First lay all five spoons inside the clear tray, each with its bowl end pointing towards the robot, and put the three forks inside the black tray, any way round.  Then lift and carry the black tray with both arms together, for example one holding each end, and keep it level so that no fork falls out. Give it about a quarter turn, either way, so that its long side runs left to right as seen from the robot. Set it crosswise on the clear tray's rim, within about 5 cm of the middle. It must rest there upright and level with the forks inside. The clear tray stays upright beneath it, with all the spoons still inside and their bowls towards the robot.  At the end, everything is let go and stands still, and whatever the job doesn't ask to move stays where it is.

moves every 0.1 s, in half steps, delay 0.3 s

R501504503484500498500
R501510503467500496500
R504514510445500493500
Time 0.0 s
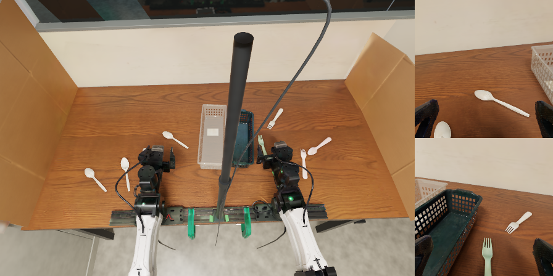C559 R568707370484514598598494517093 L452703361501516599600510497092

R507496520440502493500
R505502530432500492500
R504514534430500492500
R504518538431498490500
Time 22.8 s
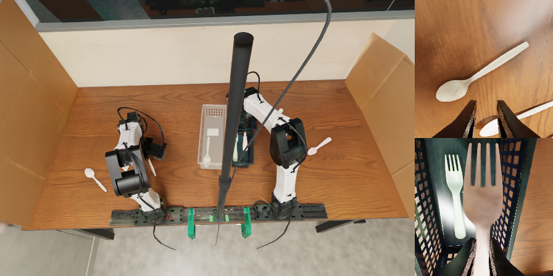C559 R545719385513599497599486493013 L433728361497600498484498401021

hold
hold
hold
R500524500 L500516500500500500540
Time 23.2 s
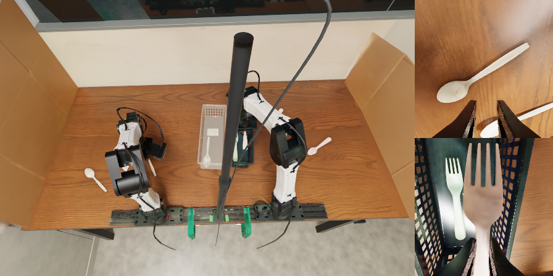C559 R545718386514599498599486493013 L433728361499600498484498401021

R500550500 L502534501500502500540
R502590494 L503550497498502499531
R509620484493500497490 L504556495496502499513
R510620480491500496490 L505556493494502500506
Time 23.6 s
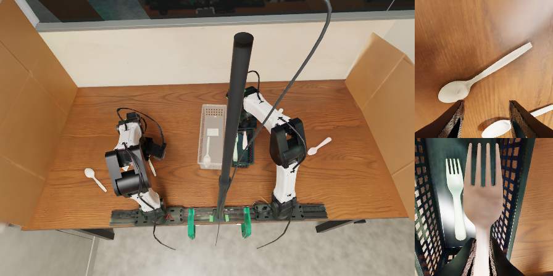C559 R544720387513599501599487493013 L433730362498600501484500401061

R511604478491500496490 L505554493
R510574480494500498490 L505548493
R509552482 L505540493
R509532484 L504528495
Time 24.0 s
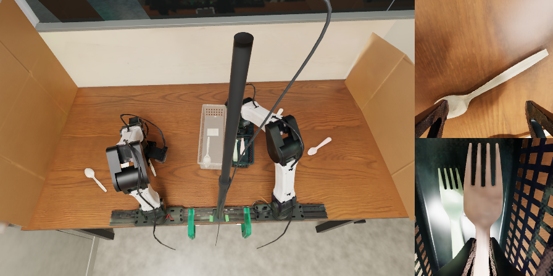C559 R544736387513599500599487493013 L433738362498600500483500401073

R508520486 L504520495
R508516486 L504512495
R508516486 L503508497
R508516486 L503506497
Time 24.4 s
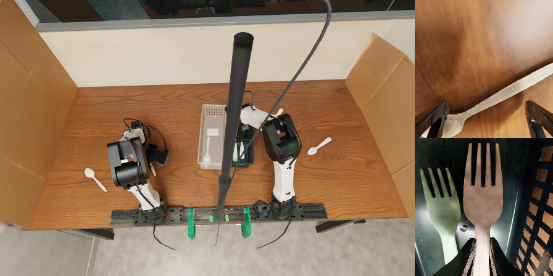C559 R544742387513599499599487493013 L433744362499600499483499401073

R508514486 L503506499
R506510490 L503504499
R504504495 L503504497
L501504498
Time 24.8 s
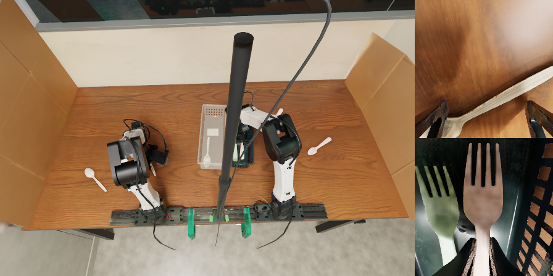C559 R545743386513599499599487493013 L433744362499600499483499401073

hold
hold
hold
hold
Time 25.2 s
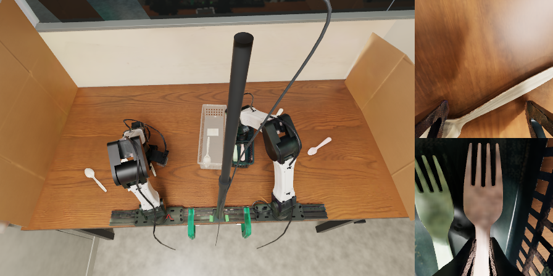C559 R545744385514599498599486493013 L433745362499600499483498401073

R498500499500500500514 L501500498500500500460
R498500499500500500512 L501500498500500500460
R500470500500502500509 L499500497500500500460
R500442500 L499498497500500500466
R497390507506506502500 L500498496500500500478
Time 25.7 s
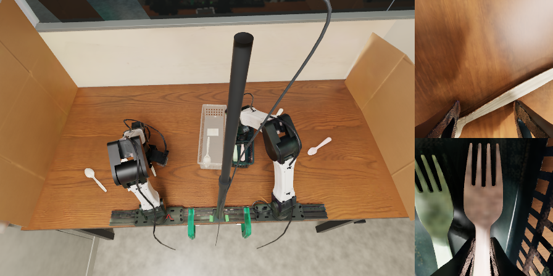C559 R545744385514599498599486493024 L433745362499600499483499401034

R488344525514508508500 L501498498500500500491
R500324548523514511500 L500496500500500500491
R516324562526520515500 L500496500500500500491
R557376585525528514500 L517472505500486500491
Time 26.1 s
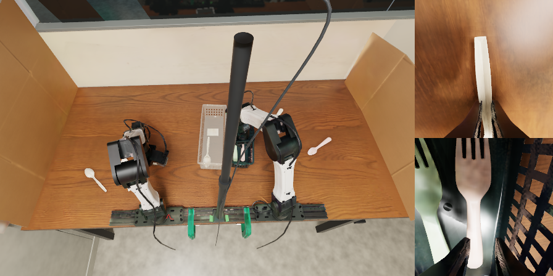C559 R547735381518598490598482493024 L433745362499600499483499401010

R587422601523532513500 L537450510501472498491
R602458605516532513500 L565406530505450498491
R605482604508526512500 L581366556513430499491
R601500603506524511500 L602356568516412498491
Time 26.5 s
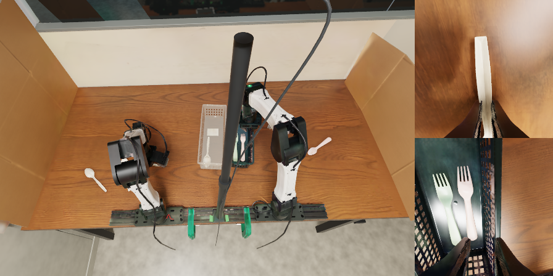C559 R552715392513599499597488481024 L435744359500600494484495401010

R601504605509522514500 L617366568516398493491
R593526597509522514500 L638392565510388491491
R588548593511522515500 L652410562507380488491
R571566576507520514500 L663442561501376486491
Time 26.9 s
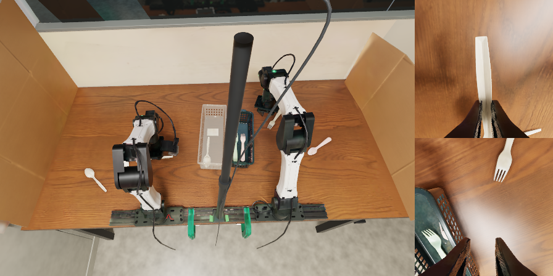C559 R572713410509600503592493461024 L449727363500600492511492401010

R560568571508518512500 L668468554495372485491
R539548552506512511500 L671484551489372485491
R528528543509510510500 L672488549487372484491
R512504530510506508500 L658494546487378484491
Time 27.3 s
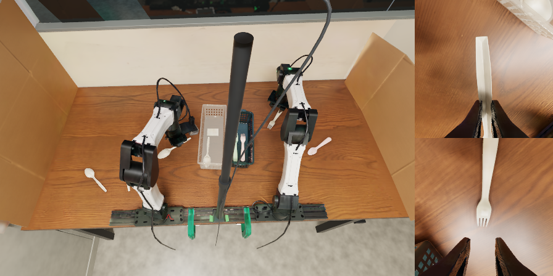C559 R589726424505600505585498447024 L476714373505600497561495421010

R504490523509504506500 L643498542486386486491
R498486516507502505500 L608500532487408489491
R499488514507502505500 L582500526491428490491
R498494510505502504500 L548494519497452492491
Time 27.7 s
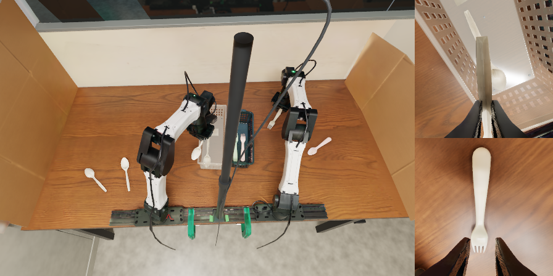C559 R593731428503600506583501444024 L499715379511599496590489459010

R499494508 L530488516501472492491
R500494506 L519486516503484493491
R502494507 L517486516503490493491
R502496505 L517486516503494493491
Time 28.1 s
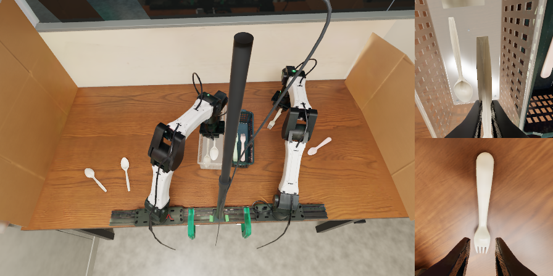C559 R592730429502600507583502444024 L509718380513599495599487492010

R501498503 L517486516503496493491
L513490510502498494491
L507498505
L503500503
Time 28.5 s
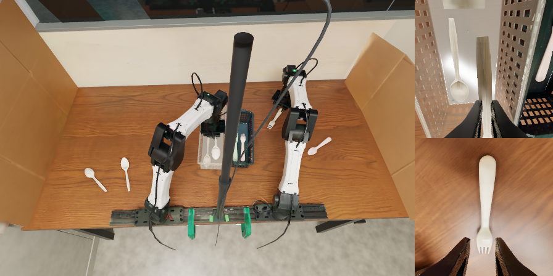C559 R593729430501600509582504443024 L511716382515599496599485495010

hold
hold
hold
hold
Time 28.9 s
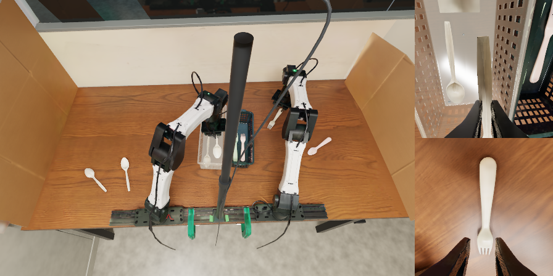C559 R593729430501600509582504443024 L512716382516599496599484495010

R499518497498500495511 L499524502
R499534497499500491511 L499548502
R495554496498500488505 L493590491
R499562491498500488500 L487620480491500507491
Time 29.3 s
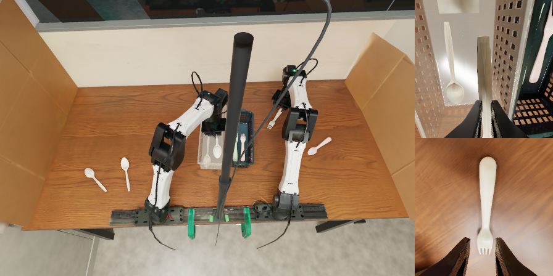C559 R593730430501600509582504443027 L512716383517599497598483495010

R498546495500500489500 L484620476489500506491
R498532495501498492500 L484606476489500506491
R497514501503498493500 L485574477491500505491
R498506499502498494500 L487554478493500506491
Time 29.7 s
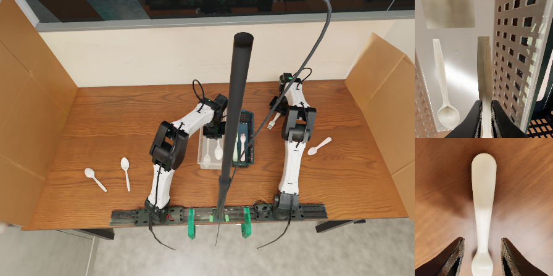C559 R593744429504600507582501442034 L513731385519598500598481494010

R498500499500498494500 L487534480493500506491
R496498499500498494500 L488524482493498506491
R496498499500498494500 L488518482494500504491
L488518482494500504491
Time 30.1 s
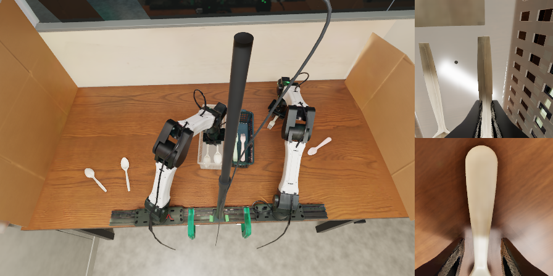C559 R593747429504600509582501442034 L513739385518598499598482495010

L488516482496500505491
L488516482494500504491
L491512486
L496504494
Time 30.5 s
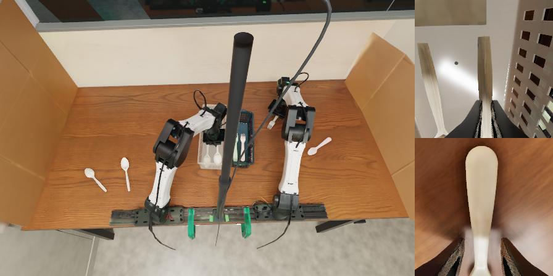C559 R593747430505600509582501442034 L513740384518598498598482495010

L495504496
L499502497
hold
hold
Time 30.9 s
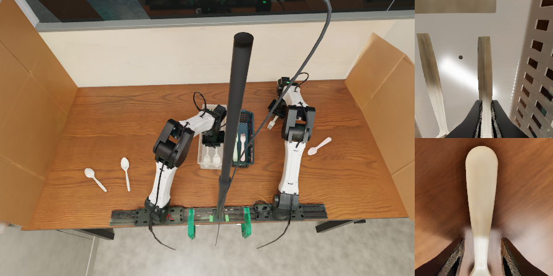C559 R593747430505600509582501442034 L512741383517599497598483495010

hold
R496498499500498496465 L498500499500500500514
R496498499500498496465 L498498499500500500512
R500498494498500495487 L500468500499490502509
R502496494498500495487 L500436500497480501500
R489476485498496495487 L503380510497460501500
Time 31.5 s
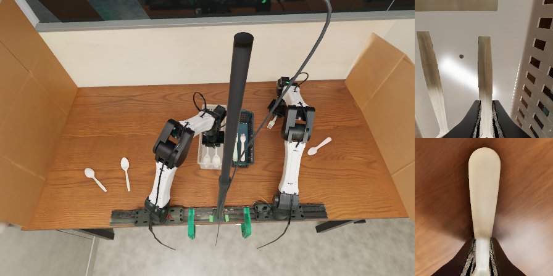C559 R593747430505599510582502443014 L511741382517599496598483495017

R478454479497492497490 L510330523505446498500
R459414467499484497490 L477330519510424497500
R445374465504480500490 L441350507511408500500
R432348464513474501490 L394400486503396503500
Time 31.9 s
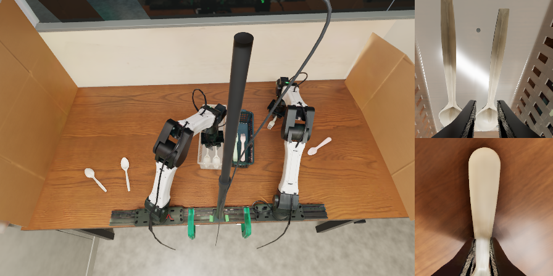C559 R592746429506599508582499443014 L509735379511599488599489508022

R426342464515472500490 L362442480500388506500
R415368449512468503490 L342474463494388509500
R406396439508468501490 L345482458496390509500
R397436424504466501490 L345482456496392509500
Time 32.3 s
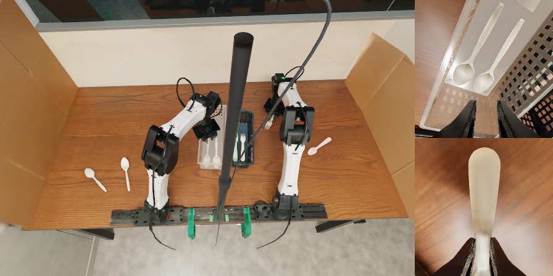C559 R583732421506600505587497450014 L500716376514599493587491549022

R391460418506466502490 L347480458498392510500
R388480414506464502490 L345484458498392510500
R389488417507466503490 L344486453497394512500
R400492426506470502490 L345490451497396512500
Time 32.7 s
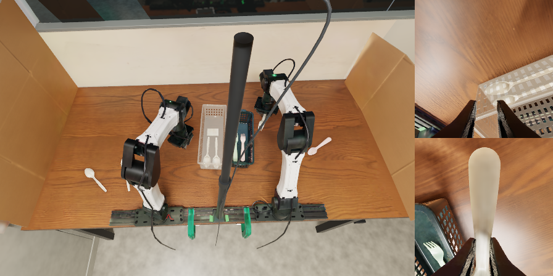C559 R565718407505600507595497468014 L471714368513599495539499592022

R410494434506474502490 L348494450497398514500
R436492455507482503490 L355510449497398514500
R454490469507488505490 L361524449497400514500
R477482487507496505490 L367536451497400514500
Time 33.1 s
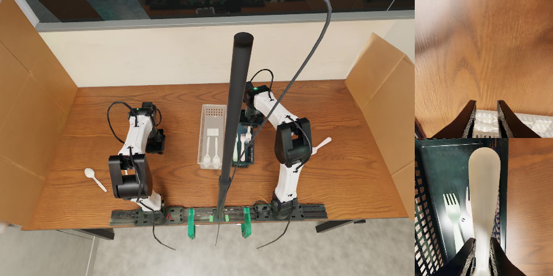C559 R547720393504600508599497488014 L445714360511599498482504598022

R487480499507500505490 L370540455499398513500
R494478504507500505490 L382542455497406512500
R494478504507500505490 L395544456494414509500
R494478504507500505490 L421534466493434506500
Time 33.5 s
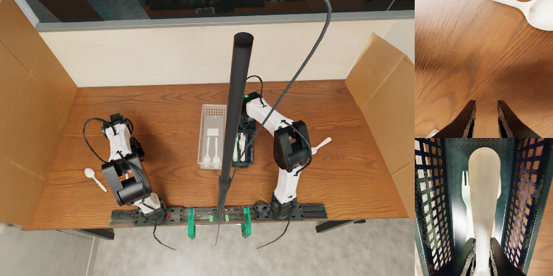C559 R542721388503600508600497493014 L423720353506600502433503574022

R494478504507500505490 L440524472496448505500
R494482504507500505490 L464510482496468505500
R494488504 L479502487499482504500
R495496502 L488500493499490504500
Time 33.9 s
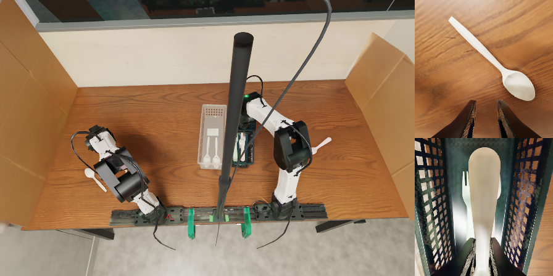C559 R542721388503600509600498493014 L410727348504600501411502546022

L490498494499494504500
L490498494499496504500
L490500494
L491500494
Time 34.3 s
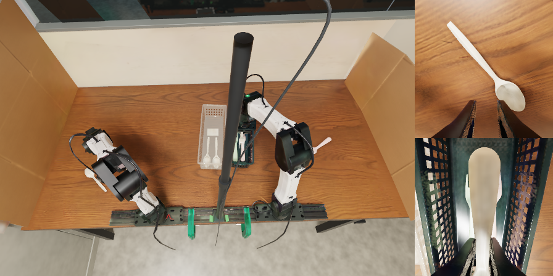C559 R541719389502599511600499493014 L408728347503600501407502538022

L493498497
L497498497
hold
hold
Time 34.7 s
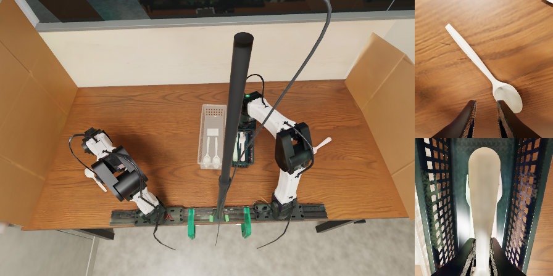C559 R541719389502599511600499492014 L407728347502600501407502536022

hold
R500522500 L499516504500500500531
R500546500 L498532506500500500531
R505582493 L500560504498500499514
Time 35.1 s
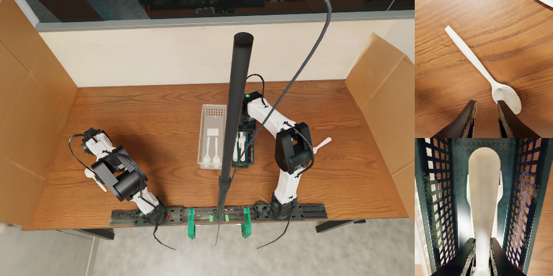C559 R541719389501599511600500493014 L407728347502600500407501536022

R507604488493500495490 L504576501
R508606486491500494490 L508574497495502496500
R509604484490500494490 L510562496495502496500
R511586483488500493490 L510542497
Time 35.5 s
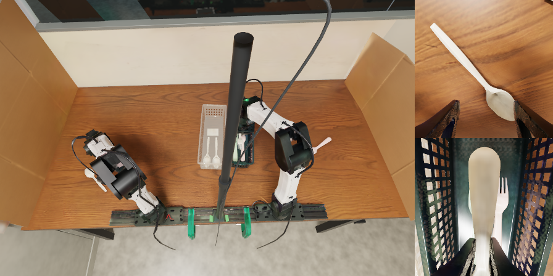C559 R540725391499599515600502493014 L405734348500600502407499536052

R511566483488500493490 L509528499
R509544488491500494490 L508516501
R508534490493500495490 L506508500
R509530488491500494490 L506506500
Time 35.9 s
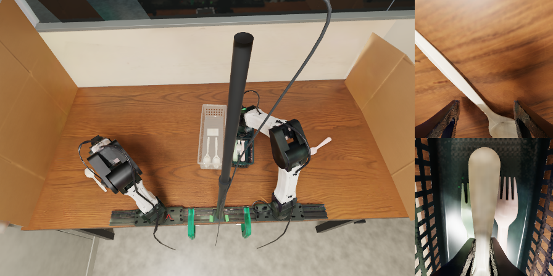C559 R540738390499599515600502493014 L406743347501600501407500536052

R509528488491500494490 L506506500
R509528488491500494490 L506506500
R509528488491500494490 L506504502
R509522488493500495490 L504504501
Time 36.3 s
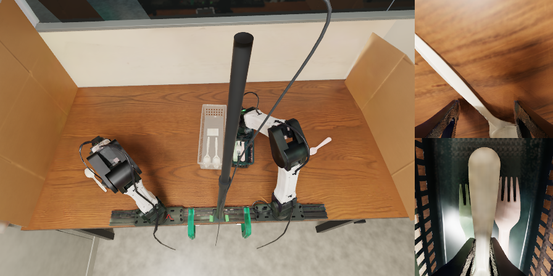C559 R540739390499599515600502493014 L406744347501600501407500535052

R505514493
R503504499
hold
hold
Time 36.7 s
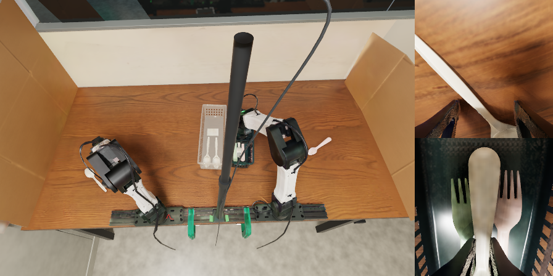C559 R541742389501599512600500493014 L406745347501600500407501535052

hold
hold
hold
hold
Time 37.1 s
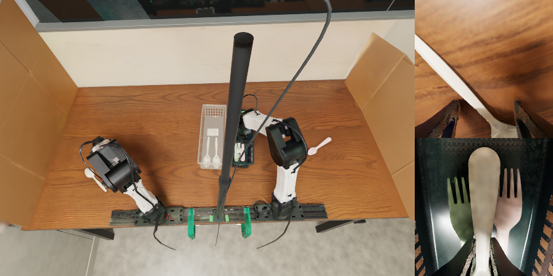C559 R541742389501599511600500493014 L406745347501600500407501536052

hold
R500498500500500500514 L500500500500500500460
R500498500500500500511 L500498500500500500460
R500470500500502500508 L500498500500500500470
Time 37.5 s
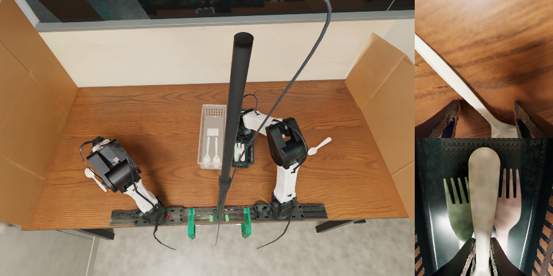C559 R541743389501599511600499493014 L406745347501600500407501536052

R500440500499506502500 L500498500500500500488
R505388509503512503500 L500498500500500500490
R507344524510518508500 L500498500500500500491
R541332531515526512500 L519480512502516501491
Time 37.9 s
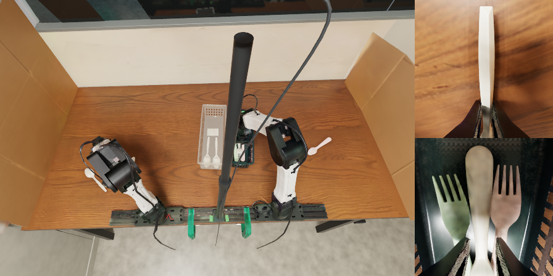C559 R542742387503600508600497492025 L406745347501600500407501536011

R575342534518534514500 L537462521503534499491
R615388524512538513500 L562428540504560501491
R632426516508538512500 L572398557509580504491
R641454509506534511500 L574380574517592507491
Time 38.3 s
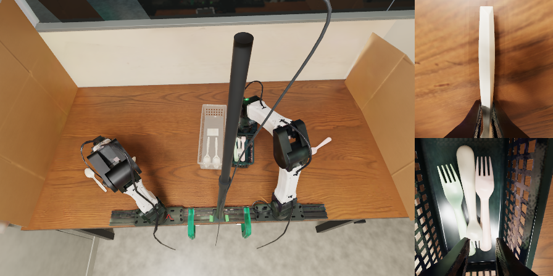C559 R549721387505600504598496481025 L410744348503600498409504541011

R642464505506528511500 L575376577517596505491
R642468500506526511500 L583386574516598502491
R643470499505524509500 L587394573516600502491
R642474500506524507500 L597414575517600500491
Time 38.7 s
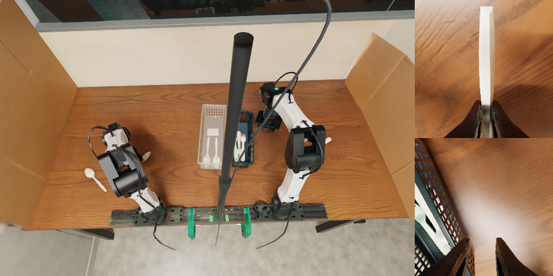C559 R574716389504600503590498457025 L424729355503600496436505577011

R643482509506522507500 L605430576515600500491
R643506509502522507500 L612454577511598500491
R642524507500524506500 L617476574507598498491
R638538505500526506500 L619488573504598500491
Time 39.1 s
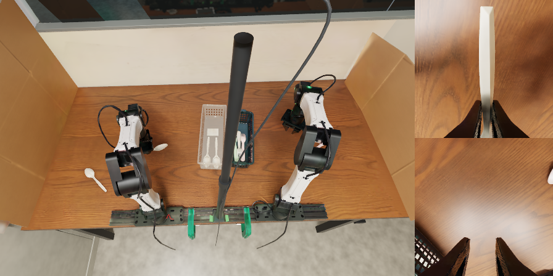C559 R597714387503600502581499441025 L438717365501600499478501597011

R635544506502526505500 L620488571504598500491
R621546509503524503500 L621486574504600500491
R610544511504522501500 L619486573504600501491
R581530513506516500500 L619486575506600502491
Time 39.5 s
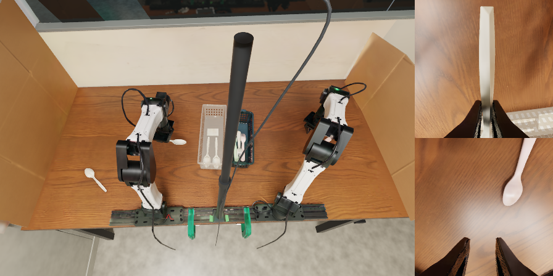C559 R622721386500600497569497428025 L459714377500600501530499595011

R563518514507512498500 L619486575506602502491
R538500513507506498500 L617490574506602502491
R522490515509502499500 L615496574506604502491
R515486512509500499500 L603504567506598502491
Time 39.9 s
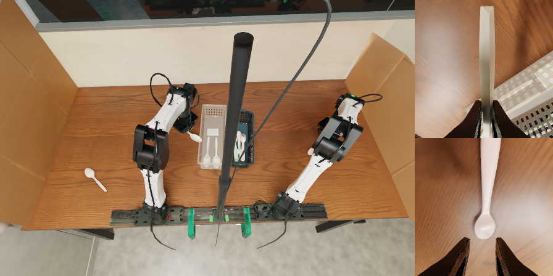C559 R638731385498600495558497419025 L483714390500600501577499563011

R513488511509500499500 L592510560507590503491
R513488511509500499500 L565508547506572502491
R513488511506500500500 L546504536506556502491
R510488508 L521498523506534500491
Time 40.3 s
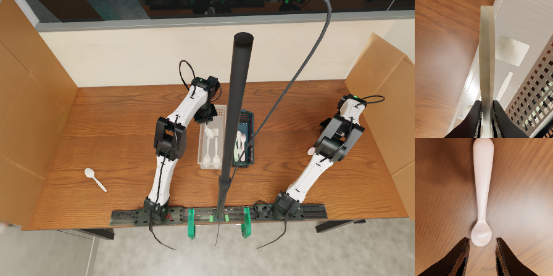C559 R640731386498600495557497418025 L502716401500600501598500519011

R504494506 L507492516506520500491
L501490509504512500491
R496502499 L501490509504508500491
L502492507503506499491
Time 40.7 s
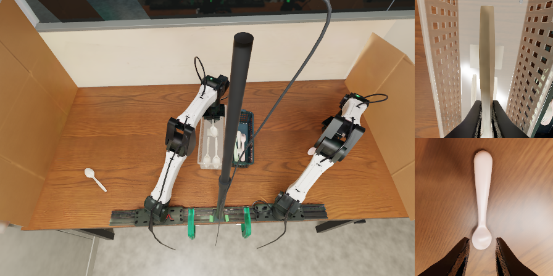C559 R642729388500600498557498418025 L507717404500600502600501499011

L502492507
L500496504
hold
hold
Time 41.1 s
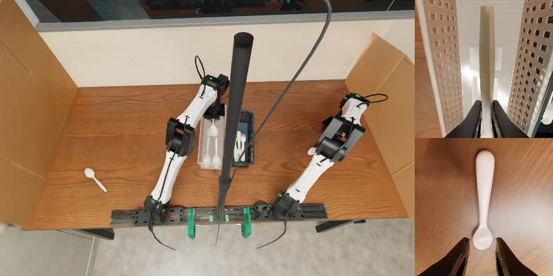C559 R642730388499600498557499418025 L507716405500600504600500496011

hold
R502518501500500500510 L496524499494498504491
R503534503500500500510 L496546499491496507491
R500562500500500500505 L496578499489496506491
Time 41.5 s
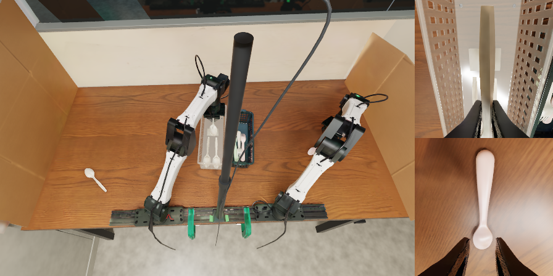C559 R642730388499600498557499418025 L507716405500600504600500495011

R496584494 L496598499491496507491
R489586485493502506500 L495596496491498505491
R488578482491502505500 L495588491492498503491
R489554485494500504500 L495564491
